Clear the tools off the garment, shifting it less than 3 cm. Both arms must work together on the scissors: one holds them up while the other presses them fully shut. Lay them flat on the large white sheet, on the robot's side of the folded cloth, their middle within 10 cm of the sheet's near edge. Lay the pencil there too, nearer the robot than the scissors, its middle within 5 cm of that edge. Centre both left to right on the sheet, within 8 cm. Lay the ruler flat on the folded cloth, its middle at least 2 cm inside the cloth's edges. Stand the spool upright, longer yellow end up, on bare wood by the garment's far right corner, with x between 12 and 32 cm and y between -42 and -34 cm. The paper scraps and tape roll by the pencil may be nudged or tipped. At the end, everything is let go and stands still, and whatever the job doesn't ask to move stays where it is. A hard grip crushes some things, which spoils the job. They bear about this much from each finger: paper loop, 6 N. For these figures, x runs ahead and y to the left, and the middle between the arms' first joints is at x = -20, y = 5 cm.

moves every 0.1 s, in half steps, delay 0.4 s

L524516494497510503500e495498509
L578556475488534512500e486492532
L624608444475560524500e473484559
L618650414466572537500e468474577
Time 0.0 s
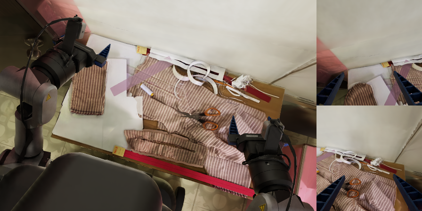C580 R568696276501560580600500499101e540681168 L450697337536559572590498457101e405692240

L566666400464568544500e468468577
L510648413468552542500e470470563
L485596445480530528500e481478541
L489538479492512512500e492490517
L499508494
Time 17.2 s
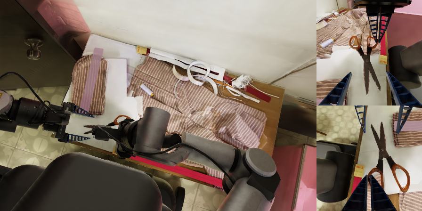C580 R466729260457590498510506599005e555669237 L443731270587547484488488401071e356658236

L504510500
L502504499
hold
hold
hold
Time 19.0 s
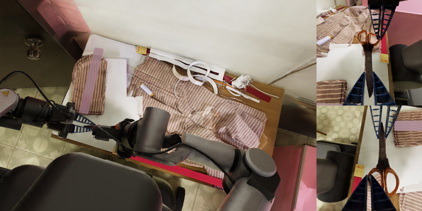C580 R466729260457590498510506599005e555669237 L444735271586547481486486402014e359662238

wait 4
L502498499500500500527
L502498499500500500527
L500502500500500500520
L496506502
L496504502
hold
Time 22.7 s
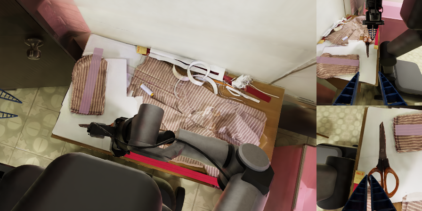C580 R460732261455589496511510599005e551669240 L395700281587546481486486402038e348629245

R476512504496500502496
R475512502494500502496e478496516
R477510503e481494517
R482512503497500499496
R483514501
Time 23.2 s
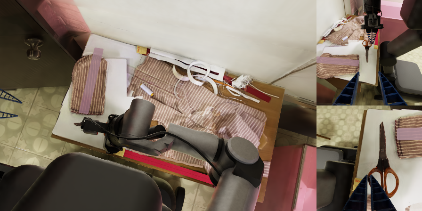C580 R455735262455589493511514598005e546669244 L395700281587546481486486402038e348629245

R486514502496500502496
R487512501
R489510500
R488510498498498501496
R491508499
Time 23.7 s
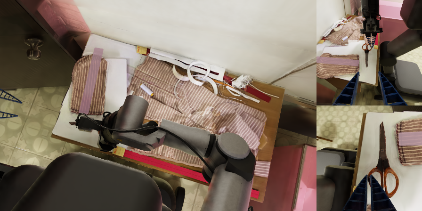C580 R450738263455588490512517598005e541669246 L395700281587546481486486402038e348629245

R495508498
R497510497
R498512496
R498512496
R499512498
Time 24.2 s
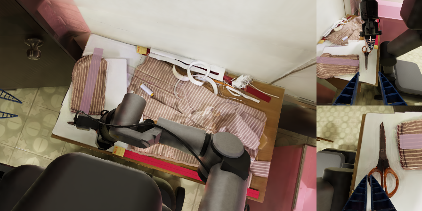C580 R447740264454588489511519598005e538670246 L395700281587546481486486402038e348629245

R499510498e500496504
R499510498e501494506
R502510499
R502512499
R499512498
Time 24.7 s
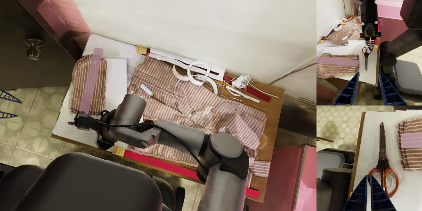C580 R447742264454588488511519598005e537670246 L395700281587546481486486402038e348629245

R498510496
R499508498
R499506498
R498504496
R498502496
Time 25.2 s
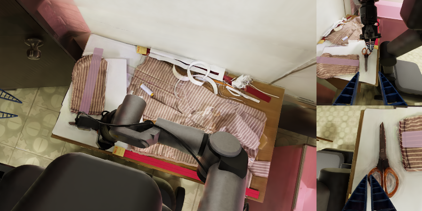C580 R447744264454588488511519598005e537670246 L395700281587546481486486402038e348629245

hold
hold
R499502498498500501530
R500500500498500501530
R500500500500500500521
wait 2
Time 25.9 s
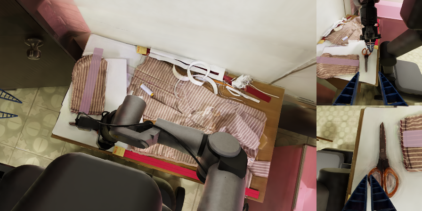C580 R447745264454588488511519598009e537670246 L395700281587546481486486402038e348629245

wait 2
R500488500
R500476500
R502468504
R502470504
R502470504
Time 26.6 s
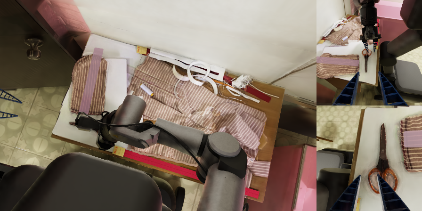C580 R447745263454588488511519598034e537670246 L395700281587546481486486402038e348629245

R501468502
R500468504
R500472504
R502484504
R501494502
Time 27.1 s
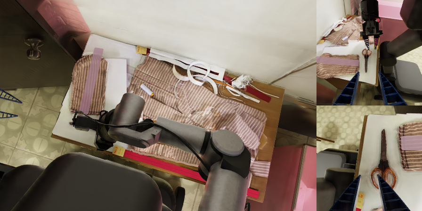C580 R447738263454588488511519597034e538668248 L395700281587546481486486402038e348629245

hold
hold
R498496510500504504500e507504495
R491490534502514519500e520516476
R493488570505526537500e539534448
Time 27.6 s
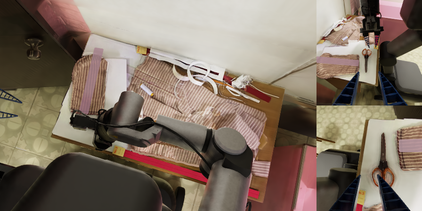C580 R446734263454588488511519598034e539667248 L395700281587546481486486402038e348629245

R519492605510538544500e552544423
R567502630516550541500e557546406
R619516640523558534500e558540392
R664532628527560521500e554530387
R685540597525556507500e544520396
R670540562519546498500e531510415
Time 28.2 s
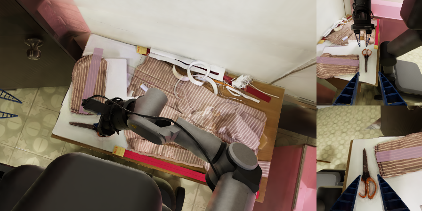C580 R447730281431572506525516595034e547673238 L395700281587546481486486402038e348629245

R613528530512528497500e518504446
R546514506504512498500e508502477
R511504500
hold
hold
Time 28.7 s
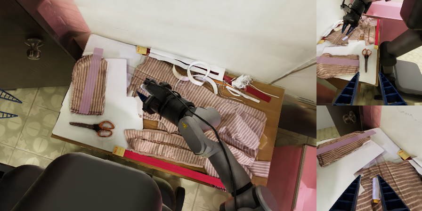C580 R485737308436557551563501578034e557679215 L395700281587546481486486402038e348629245

hold
R500510500
R500518500
R497522497
R497520499
R497518499
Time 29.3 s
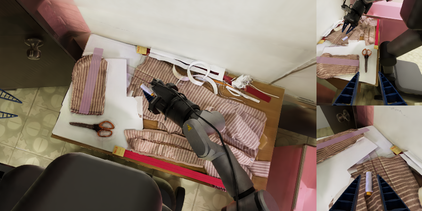C580 R489738308438557554566500575034e558679212 L395700281587546481486486402038e348629245

R498516501
R496512502497500499500
R496510502
R496510502
R497510499
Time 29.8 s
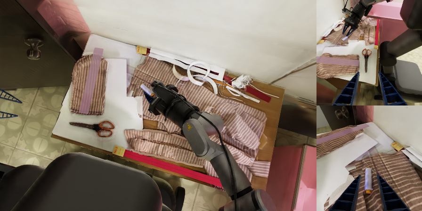C580 R489743308438557554566500575034e557680213 L395700281587546481486486402038e348629245

R497508499
R498508501
R498510501
R496510502
R496508502
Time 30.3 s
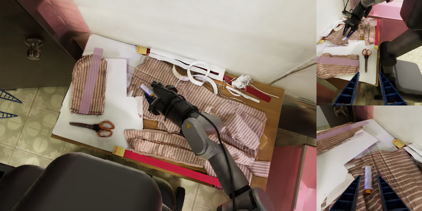C580 R489745308439558554566500575034e556680213 L395700281587546481486486402038e348629245

R496508502
R498508501
R497508499
R498508501
R496506500
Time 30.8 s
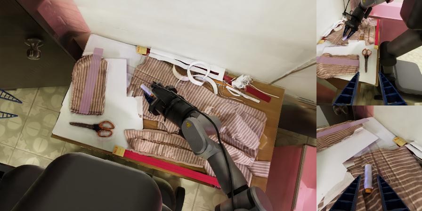C580 R489748308439558554566500575034e555681214 L395700281587546481486486402038e348629245

R497502499
hold
hold
R500502500499500498466
R500502500499500498466
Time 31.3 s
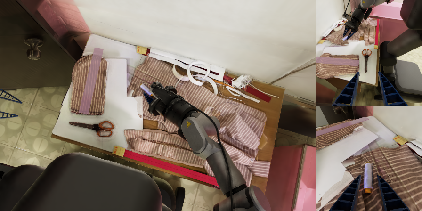C580 R489749308439558554566500575034e554681214 L395700281587546481486486402038e348629245

R497500499500500500481
R499500498500500500482
R500500500500500500482
hold
R500488500
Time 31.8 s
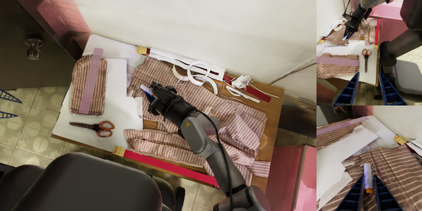C580 R489749309439558554566500575019e554681214 L395700281587546481486486402038e348629245

R500476500
R501470502
R503470503
R503470501
R503470501
R503468501
R503480503
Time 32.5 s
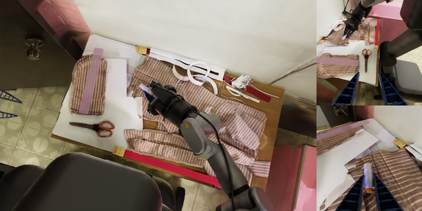C580 R488745308439558553566500575019e556680214 L395700281587546481486486402038e348629245

R502492504
hold
hold
hold
hold
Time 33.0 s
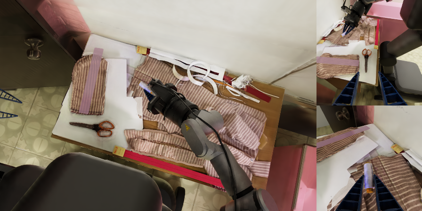C580 R488739308439558553566500575019e558679213 L395700281587546481486486402038e348629245

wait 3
R508496499498496496490e509492505
R529488496497486484490e532470523
R566474496493474468490e558438545
R604458494489468455490e575408557
R644438495489470444490e580380555
R672418489488476438490e575364544
R681402485488484436490e564360527
R670396481489494444490e546370511
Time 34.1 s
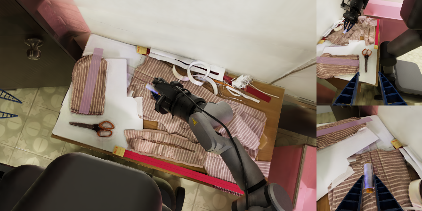C580 R498736306443570542555495583019e565670218 L395700281587546481486486402038e348629245

R635406481490500456490e532396499
R585438485495502474490e517436495
R531474495500500489490e507474497
R507496495
hold
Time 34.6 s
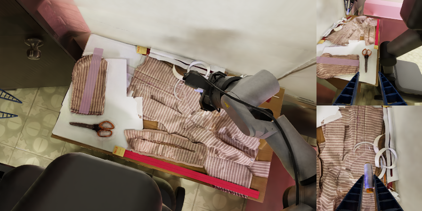C580 R540715301482595524536484592019e581640226 L395700281587546481486486402038e348629245

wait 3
R513510501498498496490e498502501
R549534503497496484490e496510506
R595562503495494467490e493520509
R629582492488490457490e488528512
R652588478482484449490e486534513
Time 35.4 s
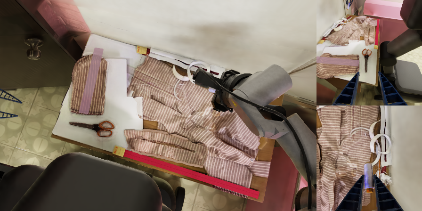C580 R548710299490597523535482592019e583633226 L395700281587546481486486402038e348629245

R662582467477482442490e484536513
R656566459475480441490e483536512
R637546459475480448490e484532509
R606528463478484459490e488524507
R563514475485492476490e491516504
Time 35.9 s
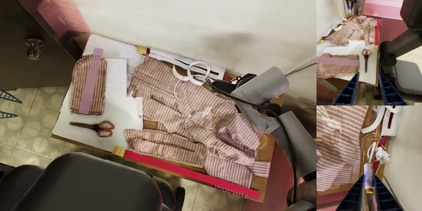C580 R579726298524596516517480596019e581638228 L395700281587546481486486402038e348629245

R523508488494498492490e496508502
R503504497
hold
hold
hold
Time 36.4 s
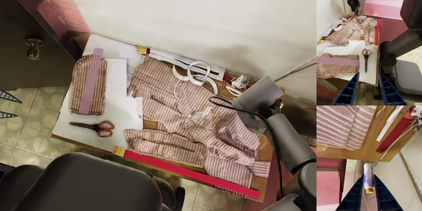C580 R606734291556583506499493600019e578645230 L395700281587546481486486402038e348629245

hold
R499510498
R499516498
R499518498
R500516500
R500516500
R499514498
R499512498e496496511
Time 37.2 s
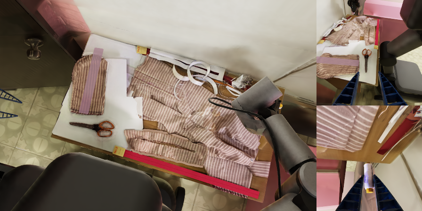C580 R606736291556583506499494600019e577646231 L395700281587546481486486402038e348629245

R500510500e496494511
R502506504
R499508503
R498508501
R500510500
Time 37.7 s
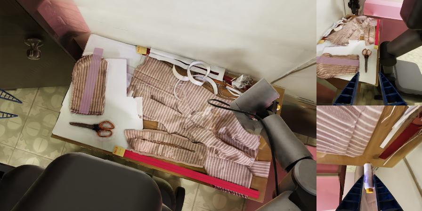C580 R606740290556583506499494600019e576647232 L395700281587546481486486402038e348629245

R500510500
R500510500
R500510500
R499510498
R499510498
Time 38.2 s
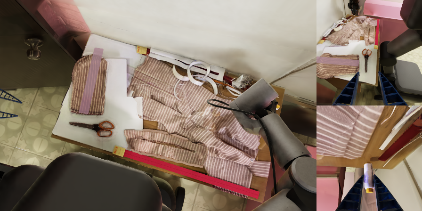C580 R606741291556583506499494600019e575647233 L395700281587546481486486402039e348629245

R500506500
hold
hold
hold
R500500500500498500516
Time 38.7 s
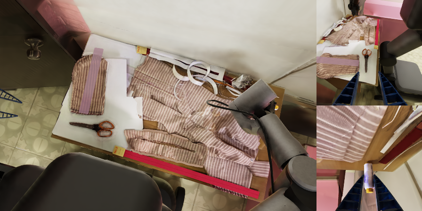C580 R606744291556583506499494600019e574649233 L395700281587546481486486402039e348629245

R500500500500498500516
R502500499497500499512
hold
hold
hold
hold
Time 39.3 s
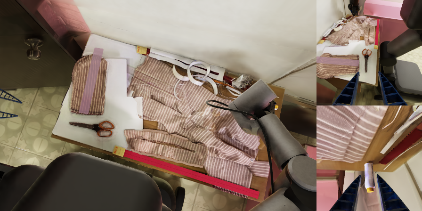C580 R606744291556583506498494600033e574649233 L395700281587546481486486402039e348629245

R493490499
R486480497
R483476501
R486474502
R485474500
R483474501
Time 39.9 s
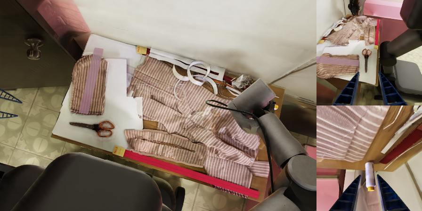C580 R605743290556583505498495600033e574648233 L395700281587546481486486402039e348629245

R483474501
R486476502e507472506
R493486503e503478507
R500492504
hold
